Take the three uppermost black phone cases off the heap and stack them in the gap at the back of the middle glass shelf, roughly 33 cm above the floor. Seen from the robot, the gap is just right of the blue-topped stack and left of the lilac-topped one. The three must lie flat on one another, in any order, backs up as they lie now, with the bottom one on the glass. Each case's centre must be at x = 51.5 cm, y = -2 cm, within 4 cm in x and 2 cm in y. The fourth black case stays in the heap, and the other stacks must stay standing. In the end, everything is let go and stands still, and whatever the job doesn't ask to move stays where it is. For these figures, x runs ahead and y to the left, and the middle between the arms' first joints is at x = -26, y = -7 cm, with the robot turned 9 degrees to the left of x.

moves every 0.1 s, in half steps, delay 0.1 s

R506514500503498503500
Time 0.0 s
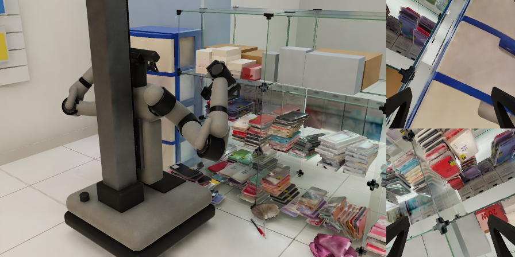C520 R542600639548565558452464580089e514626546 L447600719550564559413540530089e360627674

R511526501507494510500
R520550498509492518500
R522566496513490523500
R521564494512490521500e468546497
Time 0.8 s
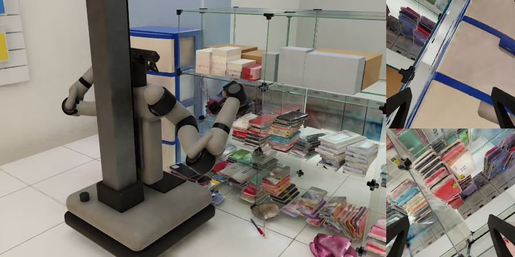C520 R548620639527567569454446570089e506637544 L447600719550564559413540530089e360627674

R510570507512494528500
R507566510512494526500e489536513
R506564515512496526500e492540517
R504558522512498526500
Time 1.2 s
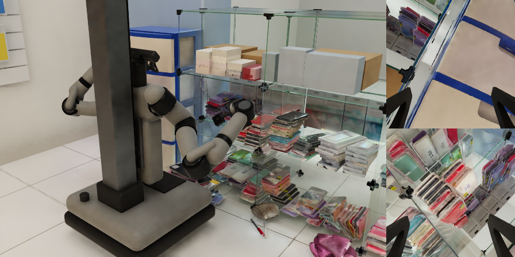C520 R550637641509566574464432564089e503642545 L447600719550564559413540530089e360627674

R499556527510498526500
R496560530508498527500
R496562530508500527500e500524515
R493562533506502527500e499528519
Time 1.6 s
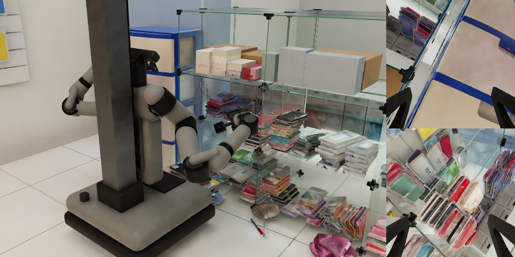C520 R548649646497564577474425561089e503646546 L447600719550564559413540530089e360627674

R500530521504502515500
R495528520504504515500
R489542528504504522500
R481562535504504528500
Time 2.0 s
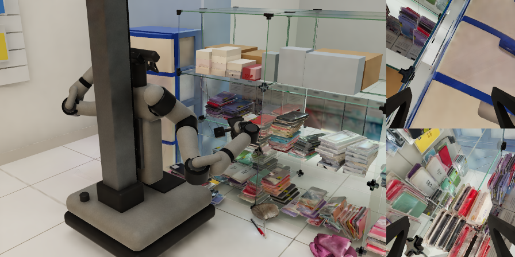C520 R546658651489562578485422560089e503649548 L447600719550564559413540530089e360627674

R489534520502502516500e496520514
R488532518501504516500e490524515
R482540524500506523500
R470560527499506527500
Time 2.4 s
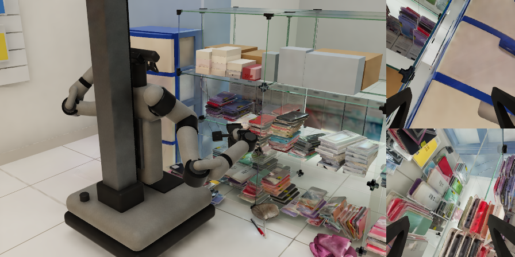C520 R541668657480559578499420560089e502652551 L447600719550564559413540530089e360627674

R469558523497508528500
R467556524497510528500
R469552521497510526500e474524512
R463550523496512528500e468526513
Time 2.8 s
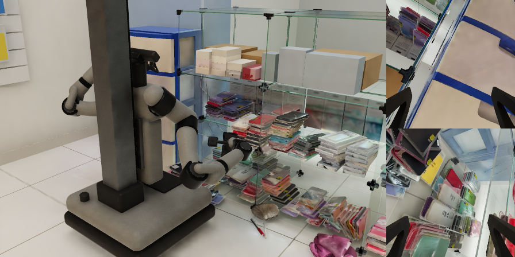C520 R535679660474558577514423562089e500655552 L447600719550564559413540530089e360627674

R461550524492514531500
R471538516494510523500
R468532518492512523500
R462536521487516529500
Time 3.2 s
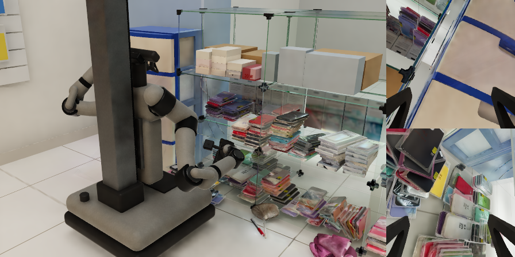C520 R529688664470556577533431564089e495659553 L447600719550564559413540530089e360627674

R453538524483518534500
R460532522482518532500
R461524524483518530500
R460524526482518530500e474520520
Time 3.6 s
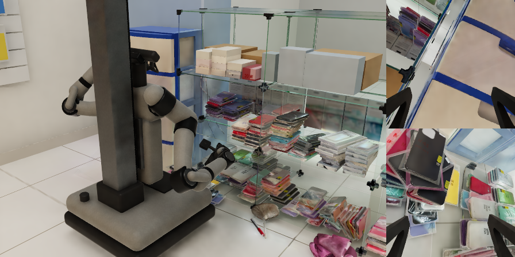C520 R521695669467559574555448566089e491661555 L447600719550564559413540530089e360627674

R453524532480516531500
R450524537479514529500
R451520541478510525500
R449520541477510523500
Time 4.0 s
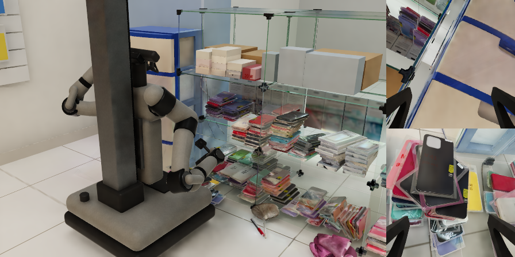C520 R511702674462563568571473565089e488665559 L447600719550564559413540530089e360627674

R466512533485506515500
R474510532488504510500
R480514533485504506500
R474514532486502508500e526506534
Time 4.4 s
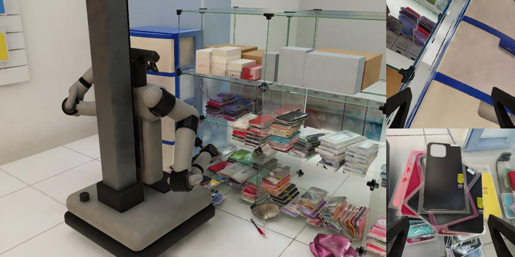C520 R503705680458566562576488564089e490667565 L447600719550564559413540530089e360627674

R484512525487502506500e527504530
R491510521490502503500
R496512516494502502500
R495512512
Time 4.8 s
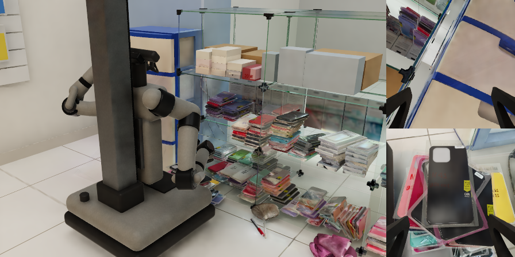C520 R500708685455569556576497564089e493668571 L447600719550564559413540530089e360627674

R494514508496502501500
R494514508
R496512509496502501500
R496512509
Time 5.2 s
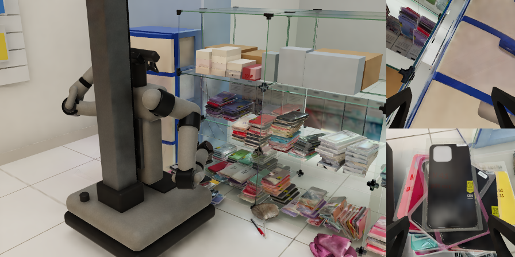C520 R498710685455570555577499564089e494668572 L447600719550564559413540530089e360627674

R496508509e514498506
R500504506e513496502
R501500504
hold
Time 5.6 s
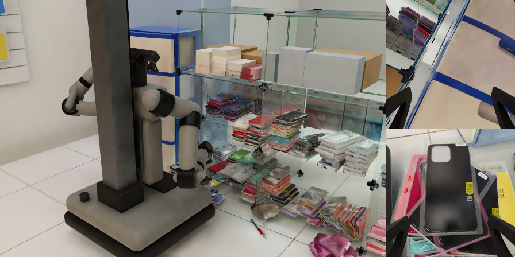C520 R498711687455571555577499564089e495668573 L447600719550564559413540530089e360627674

hold
hold
R494520508498498501500
R490538517500496500500
R494544516
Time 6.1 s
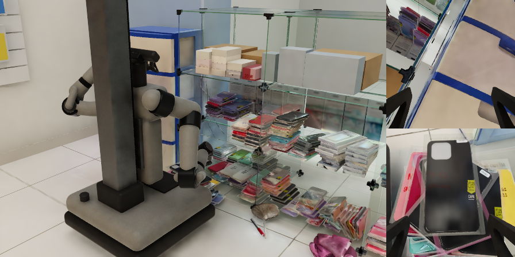C520 R498715687454571553576501565089e495668574 L447600719550564559413540530089e360627674

R499538513
R500528508
R500522506
R502508508502498499465
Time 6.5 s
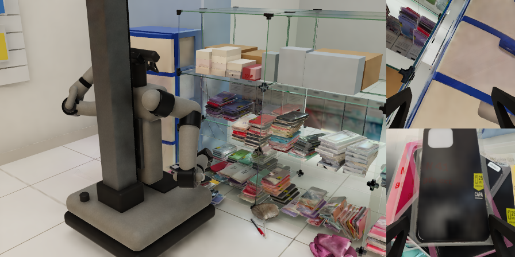C520 R497722688454571553576501565089e495669576 L447600719550564559413540530089e360627674

R502500506502498499465
R501496504502500499475
R501498502500500500476
R499498502500500500477
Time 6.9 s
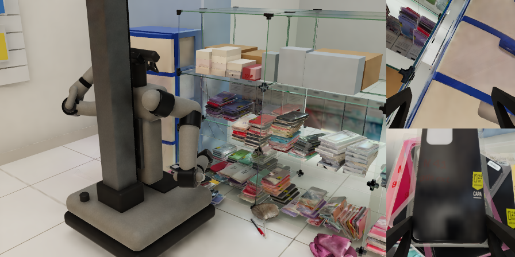C520 R497723689454571553575500566078e495669577 L447600719550564559413540530089e360627674

R499498502502500499477
R501482504
R502470506
R500448508508500506490
R498438507514498513490
R501458502509498510490
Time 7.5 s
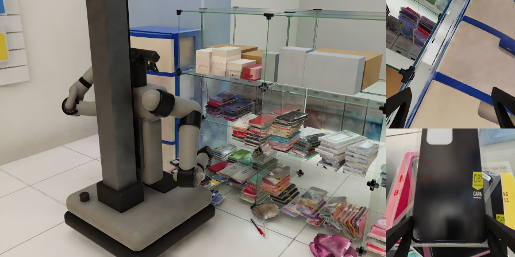C520 R498716691453568557576499565078e495669577 L447600719550564559413540530089e360627674

R495490495
R494502493
R495502495
R495500495
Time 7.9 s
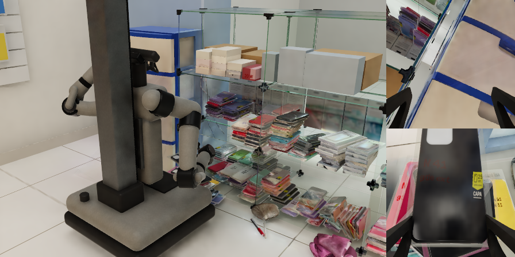C520 R498713691451565558576499565078e495669576 L447600719550564559413540530089e360627674

R495500495
R495500497
hold
hold
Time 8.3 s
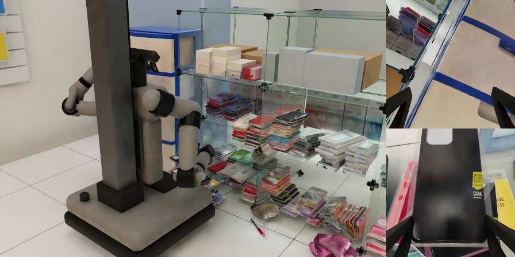C520 R498713691450565558576500565078e494669576 L447600719550564559413540530089e360627674

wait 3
R491494505505502496490
R482488509511502495490
R463474517521506488490
R458464522528510482490
R452452520535508484490
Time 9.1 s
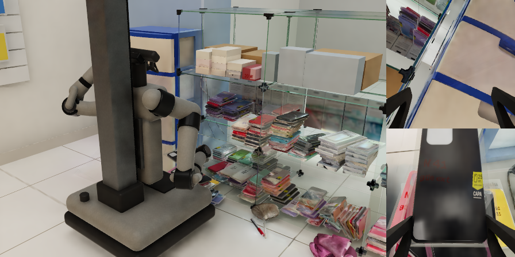C520 R492709693454561565576490564078e491669574 L447600719550564559413540530089e360627674

R462452513537510485490
R476448505538510489490
R479442500540508493490
R502434499539508499490e496488470
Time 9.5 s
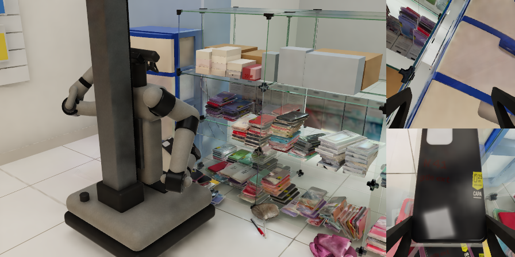C520 R484698695461544581577468555078e483669568 L447600719550564559413540530089e360627674

R519426501538510504490e508490477
R541414507538512508490
R553404512537512512490
R570408526526516518490
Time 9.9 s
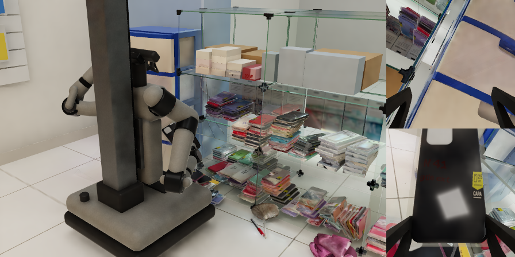C520 R487682696464521591582459541078e483668565 L447600719550564559413540530089e360627674

R580408540518520520490
R579426544509520516490e519516545
R573448544503520510490e525512545
R566462543500518508490
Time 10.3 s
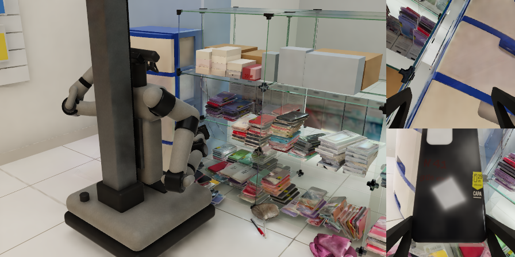C520 R500668702473508596590467528078e484670570 L447600719550564559413540530089e360627674

R546470531502514506490
R547474534499514504490
R555484540494518508490
R569476551493522506490
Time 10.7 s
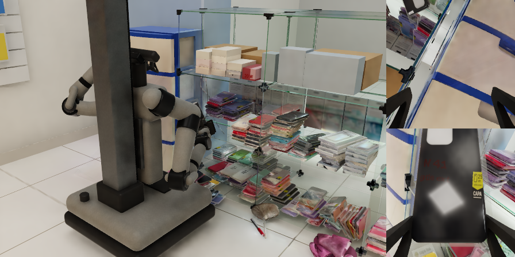C520 R511663710483510598594473519078e487672579 L447600719550564559413540530089e360627674

R548480536497516503490
R548484536495518504490
R558488542491524505490e527498553
R569482551488528503490e536496567
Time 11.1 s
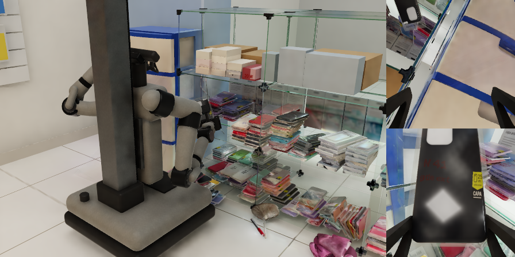C520 R520661717494514599597479509078e490673588 L447600719550564559413540530089e360627674

R547480534496518499490
R545482533495520504490
R558488537489528505490
R558482537491526505490
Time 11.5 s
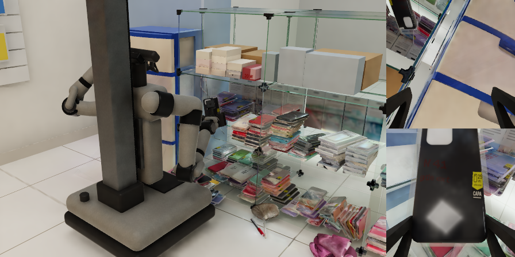C520 R528659723505520598598482498078e493672597 L447600719550564559413540530089e360627674

R560470535495528504490
R565482531490536507490
R564484528488540510490
R557476523491540511490
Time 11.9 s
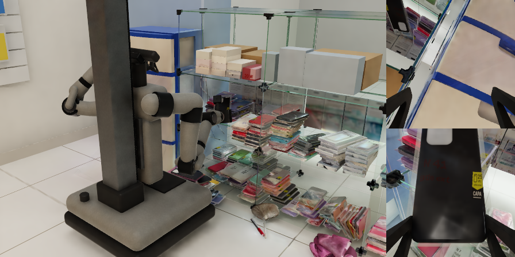C520 R539656729524528593597487479078e494670611 L447600719550564559413540530089e360627674

R551482517489540513490
R545486512489538513490
R537490504491538513490
R530498496492538515490
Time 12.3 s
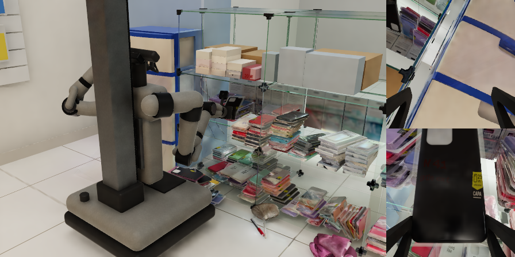C520 R548654731543538582590494456078e490666625 L447600719550564559413540530089e360627674

R527510492490538517490
R524520491488536518490
R533528505482526518490
R541528521478518517490
